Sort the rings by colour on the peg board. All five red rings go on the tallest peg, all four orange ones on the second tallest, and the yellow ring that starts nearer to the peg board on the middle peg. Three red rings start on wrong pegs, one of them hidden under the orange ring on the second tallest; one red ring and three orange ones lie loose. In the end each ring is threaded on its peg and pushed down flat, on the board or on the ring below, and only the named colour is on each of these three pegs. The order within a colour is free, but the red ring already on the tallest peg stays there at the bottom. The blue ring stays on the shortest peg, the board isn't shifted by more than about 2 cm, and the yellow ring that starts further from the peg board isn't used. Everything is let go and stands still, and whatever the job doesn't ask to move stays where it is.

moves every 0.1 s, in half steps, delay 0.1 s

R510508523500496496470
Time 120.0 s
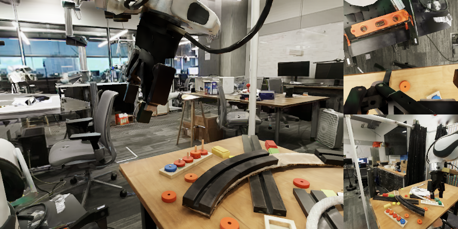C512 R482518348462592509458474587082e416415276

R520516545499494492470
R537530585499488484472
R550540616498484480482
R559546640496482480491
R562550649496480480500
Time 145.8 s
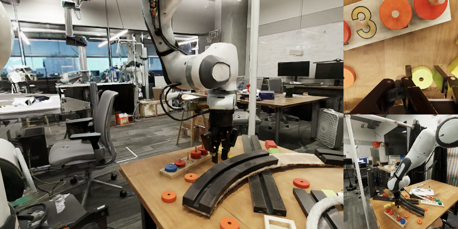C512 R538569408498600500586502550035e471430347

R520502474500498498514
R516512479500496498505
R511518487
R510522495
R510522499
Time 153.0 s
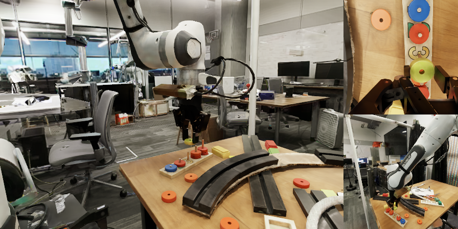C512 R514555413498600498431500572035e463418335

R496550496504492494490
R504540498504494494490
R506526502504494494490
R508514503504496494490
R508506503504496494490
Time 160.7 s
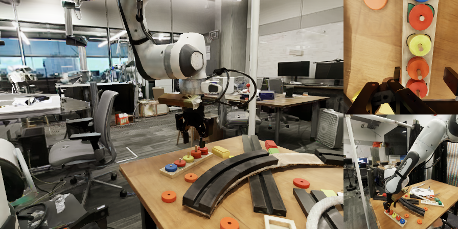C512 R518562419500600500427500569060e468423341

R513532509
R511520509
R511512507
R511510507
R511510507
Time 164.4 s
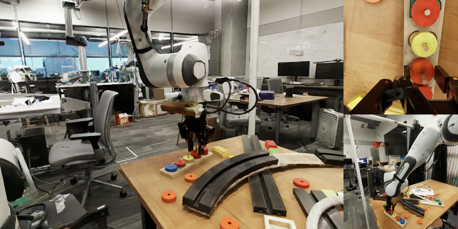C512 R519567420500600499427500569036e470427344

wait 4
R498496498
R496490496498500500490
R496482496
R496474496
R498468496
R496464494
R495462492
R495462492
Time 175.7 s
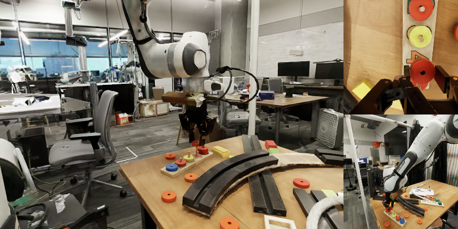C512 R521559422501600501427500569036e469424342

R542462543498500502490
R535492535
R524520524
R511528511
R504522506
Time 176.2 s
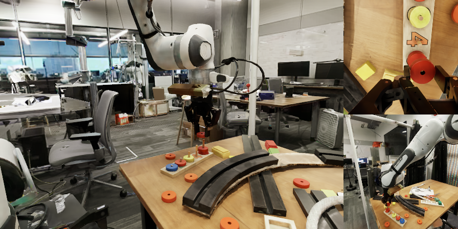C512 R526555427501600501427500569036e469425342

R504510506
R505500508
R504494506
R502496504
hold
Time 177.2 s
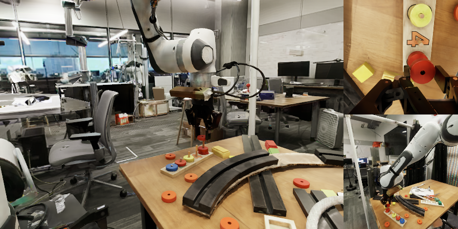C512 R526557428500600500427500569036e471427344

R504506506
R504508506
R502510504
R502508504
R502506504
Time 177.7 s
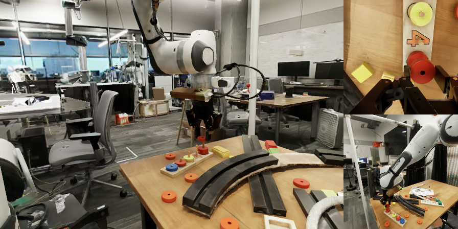C512 R527558428500600500427500569036e471428345

R502506504
R502506504
R502506504
R502506504
R502506504
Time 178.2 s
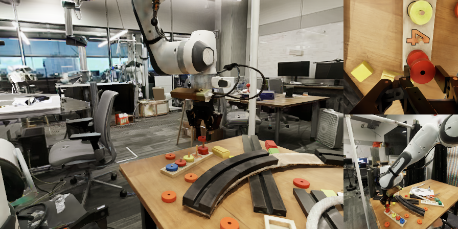C512 R527558429500600500427500569036e472428346

R502506502
R502506502
R502502504
R502500504
R502496504
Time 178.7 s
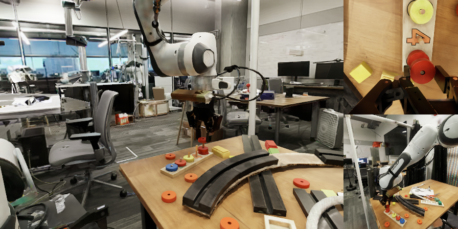C512 R527559429499600499427500569036e472429346

R500498502
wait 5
R498512496
R498524494
R498532494
R498538494
R498534496
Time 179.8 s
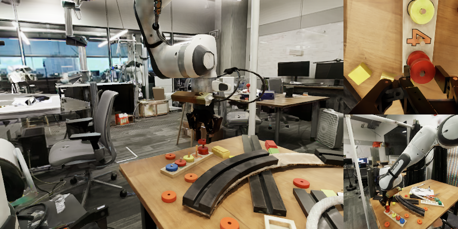C512 R527561429499600499427500569036e473430347

R500530496
R500518496
R500510498
R500506498
R500506498
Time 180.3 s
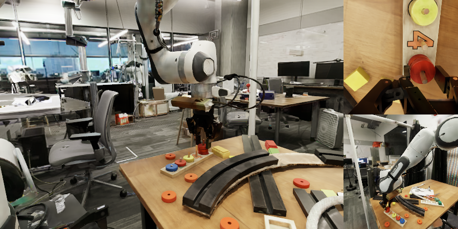C512 R527565429499600499427500569036e474432348

R498494494500500500522
R495484490498500500522
R495466490498500500521
R495450490498500500515
R485430489498500500506
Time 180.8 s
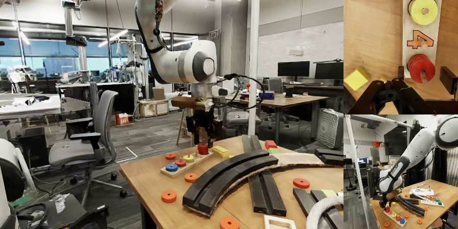C512 R527564429499600499427500569054e473431348

R473418486
R436432483
R402450480
R370472474498502500500
R353484472
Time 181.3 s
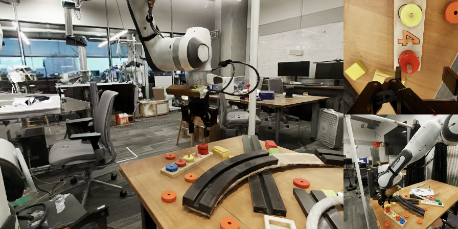C512 R521555430500600500426500567057e469426345

R363502473
R383516473502506498500
R426534474502506496500
R460548475502506496500
R484534479502506496500
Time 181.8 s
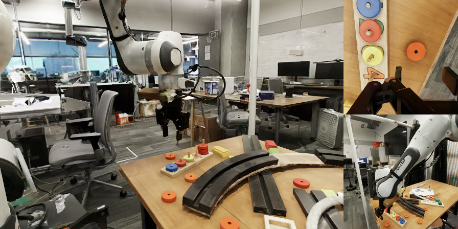C512 R499558429498600499426499567057e462422343

R497520486502504496500
R501508492
R504500496
R504498496
R504498494
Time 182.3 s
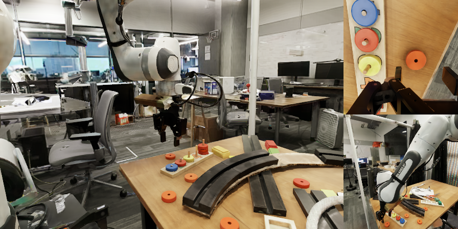C512 R497562428498600500426499567057e462423344

R504498494
R501498492
R502498494
R502496496
R500494496
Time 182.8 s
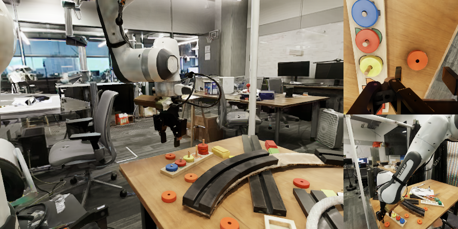C512 R498563427500600500427500569057e462423344

R500494498
R498494498
R498496498
hold
hold
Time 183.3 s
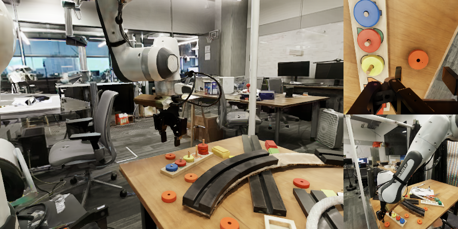C512 R498562427500600500427500569057e461422343

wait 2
R500520502
R500536502
R500552504
R502564506
R503564508
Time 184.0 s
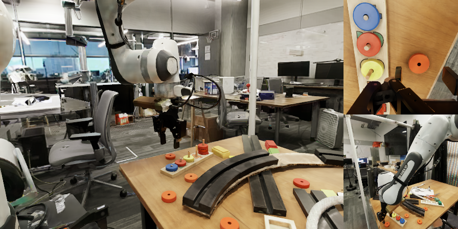C512 R497564426500600500427500568057e462423344

R505558510
R505544510
R507532511
R509522513
R509516513
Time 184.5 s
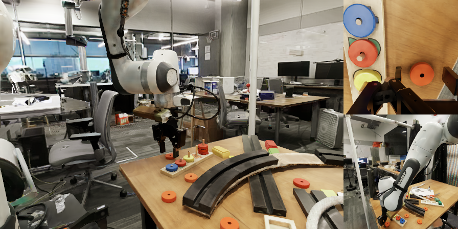C512 R496572425500600500427500568057e464426347

R509514513
R509512513
R509512513
R509512513
R509512513
R507512511
R507508507
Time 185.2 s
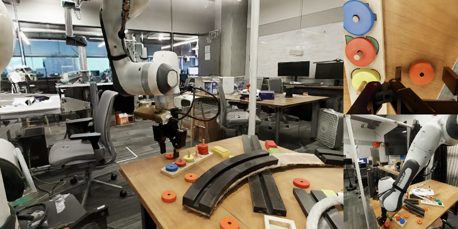C512 R497573426500600500427500568057e464427348

R504504504
hold
hold
R498496498
R496496496
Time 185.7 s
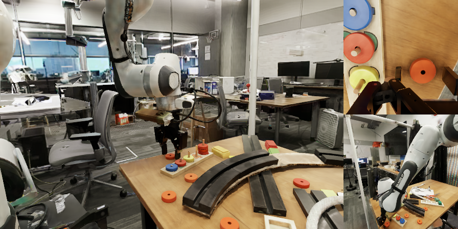C512 R498574427500600500427500569057e465428349

R496496496
R496496496
R498496496
R498496496
R500496496
R500496496
R498496496
R498496496
R498496496
R498498496
R498498496
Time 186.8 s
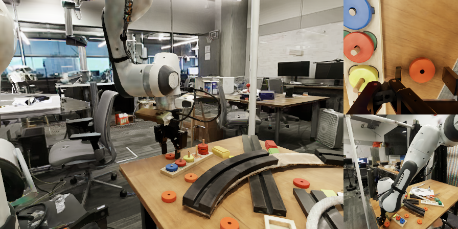C512 R498573428500600500427500568057e464428349

R498500496
R498500496
R498500498498502500460
R498500500498502500460
R500500500500500500460
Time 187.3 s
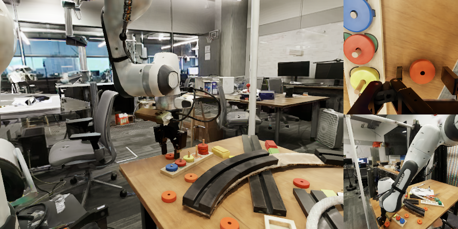C512 R498573427500600500427500569050e464428349

R500500500500500500460
R502500500498500500464
R502500500498500500464
R500500500498500500464
R500500500
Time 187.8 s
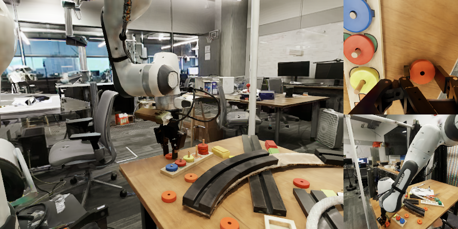C512 R497573427500600500428500569036e464428349

hold
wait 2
R500492500
R500482500
R500468500
R500456500
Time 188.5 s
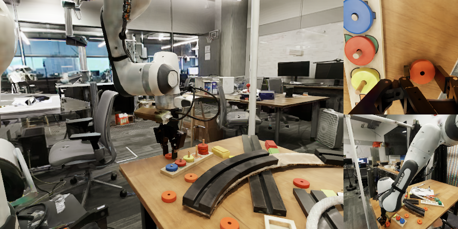C512 R497572427500600499428501569036e464427348

R500440500
R500428500
R514416495
R525408492
R559426483
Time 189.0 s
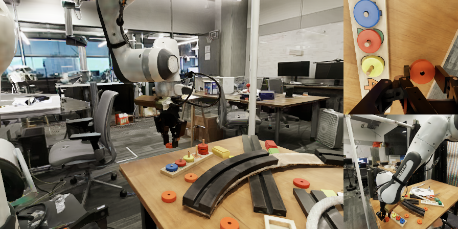C512 R498561427501600499428502569036e462423343

R586450477
R602478476
R605500478502496504490
R585520485502494506490
R566536497502494506490
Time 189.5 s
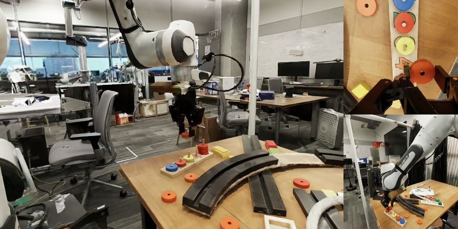C512 R514552421502600498429503571036e463420338

R537550507502494506490
R517556517504494506490
R506546522504496506490
R506534524506496504490
R506522526508496503490
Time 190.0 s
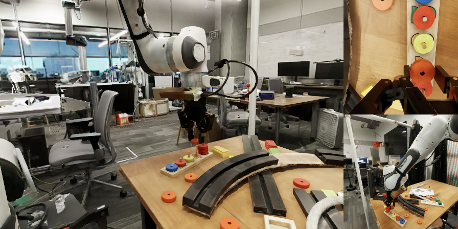C512 R520557418501600496429504570036e466422340

R506516526510496503490
R506514524510496503490
R506514524508496503490
R505514518506496504490
R505512514
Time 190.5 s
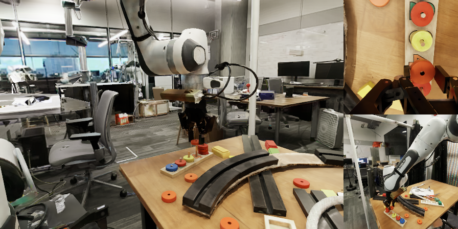C512 R520558420501600498428502570036e467423341

R503508508
R500502504
hold
R498496500
R498496498
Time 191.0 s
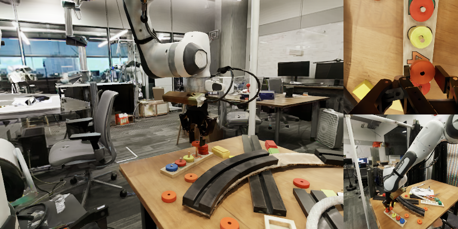C512 R521560422500600500427500569036e469424342

R498496496
R498496496
R498496496
R498496496
R498496496
R498496496
R498496496
R498496496
R498496496
R498498494
R498498494
R498500494
R498500494
R493502491
R491502489
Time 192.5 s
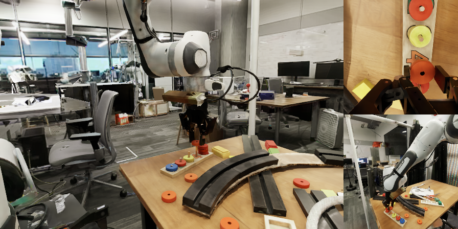C512 R521559422500600500427500569036e468424342

R493502491
R496500494
R498502498
R498504500
R500508502
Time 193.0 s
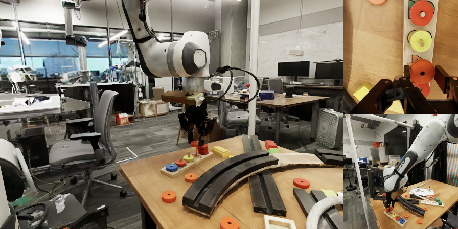C512 R520560420499600499427500569036e468424341

R500510502
R502510504
R502508506
R505508508
R505508510
R505508510
R505508512
R507508511
R507510511
R507510513
R507510513
R507510515
R507510515
R507512513
R507512513
R507512513
R507512513
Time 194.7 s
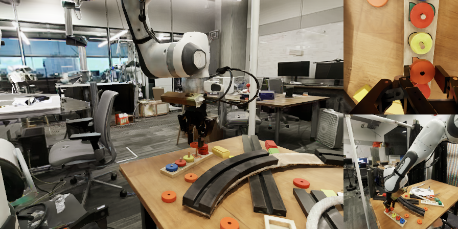C512 R519560420499600499427500569036e468424341

R507510513
R507510511
R505510510
R503510508
R502510506
